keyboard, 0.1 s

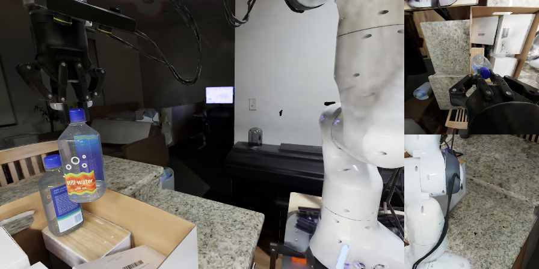R -239 48 367, -2 100 1, -50 0 -86, 30. Camera 489, -1 24 97, 100 3 0

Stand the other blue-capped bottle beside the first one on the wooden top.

> x30
